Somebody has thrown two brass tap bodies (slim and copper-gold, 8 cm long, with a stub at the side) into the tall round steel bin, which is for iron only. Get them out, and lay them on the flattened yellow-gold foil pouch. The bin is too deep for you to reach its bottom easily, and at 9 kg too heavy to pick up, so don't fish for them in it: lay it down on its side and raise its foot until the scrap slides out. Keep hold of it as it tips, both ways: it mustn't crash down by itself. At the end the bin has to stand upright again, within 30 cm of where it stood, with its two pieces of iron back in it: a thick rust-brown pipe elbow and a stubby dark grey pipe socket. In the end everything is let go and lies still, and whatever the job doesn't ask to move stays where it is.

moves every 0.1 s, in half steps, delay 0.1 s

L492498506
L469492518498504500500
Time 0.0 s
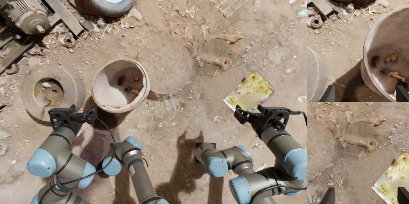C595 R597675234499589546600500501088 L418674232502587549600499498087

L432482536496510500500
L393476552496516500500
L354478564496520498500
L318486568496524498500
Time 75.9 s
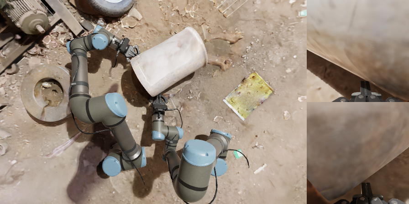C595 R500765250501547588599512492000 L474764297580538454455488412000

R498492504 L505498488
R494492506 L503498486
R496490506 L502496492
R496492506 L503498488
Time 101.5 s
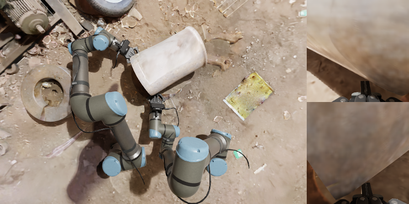C595 R496767253502544590599514490000 L473768296579538452453487413000

R498496502
R498496502 L500496500
hold
R500496500
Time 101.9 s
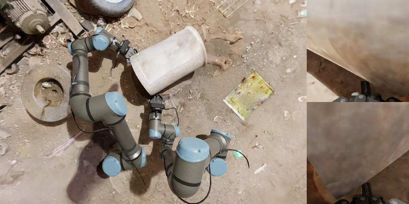C595 R496767253502544590599514490000 L473768296579537452453487413000

R500496500 L502498500
R500494502
R500494502
R500494502 L500498500
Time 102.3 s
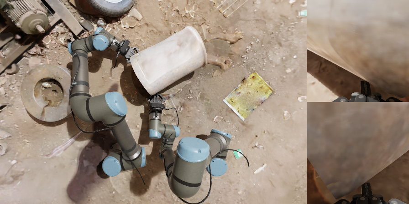C595 R496766253502545589599514490000 L473768296579538452453487413000

R500494502 L500496500
R498492502 L502496500
R498492502 L502496498
R498492502 L502496498
R498492502 L502496498
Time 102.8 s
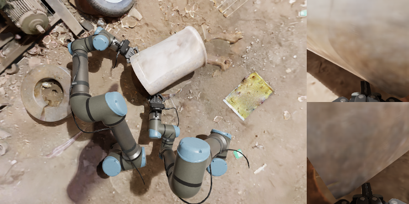C595 R496766253502545589599514490000 L473768296579538452453487413000

R498492502 L502496498
R498492502 L502496498
R498492502 L502496498
R498492502 L502496498
R498492502 L502496498
R498492502 L502496498
R498492502 L502496498
R498492502 L502496498
R498492502 L502496498
R498492502 L502496498
R498492502 L502496498
R498492502 L502496498
R498492502 L502496500
R500492502 L502494500
R500490502 L502494500
R500490502 L502494498
R498490502 L502494498
R498490504 L502492498
R500488504 L502492498
R500488504 L502490498
R500486502 L502490498
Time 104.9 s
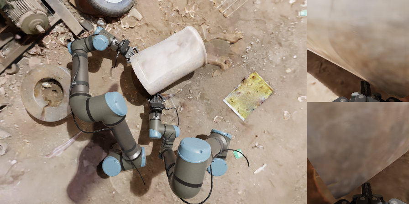C595 R496766253502545589599513491000 L473768296579538452453487412000

R500488502 L502490498
R500486502 L502490498
R500486504 L502488498
R500486504 L502488498
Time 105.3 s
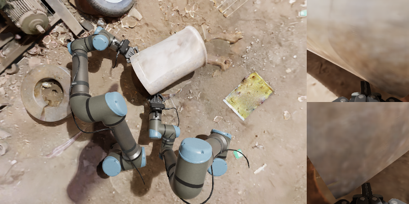C595 R496765253502545589599514490000 L473767296579538452453487412000

R500486504 L504488498
R500486504 L504488498
R500486504 L504488498
R500486502 L504488498
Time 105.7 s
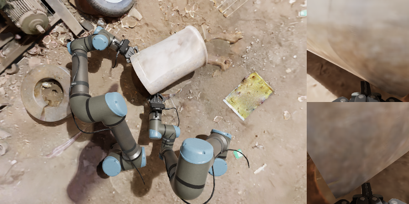C595 R496764253502545589599514491000 L473766296579538452453487412000

R500486502 L504488498
R500486502 L504488498
R500486504 L504488498
R500486504 L504488498
